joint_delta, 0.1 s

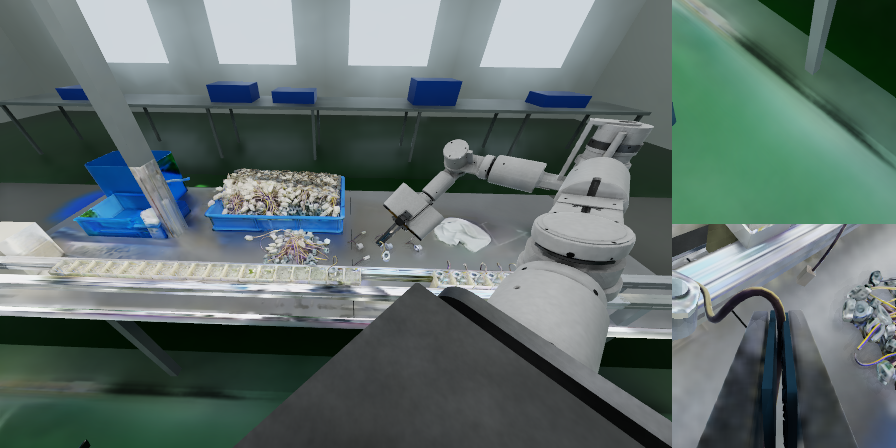R joints -14 3 11 -93 -43 -72 72, 356 -490 180, 20 73 -66, 93 8 37, 2. L joints -80 -91 105 -98 20 43 -23, 516 415 -110, 74 1 -67, 2 -100 0, 94. Torso joints 170. Base. Head -40 38. Camera 44 -34 668, 60 -51 -62, -65 -76 1

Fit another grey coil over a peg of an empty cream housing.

R473491480500618564425498 B500500500
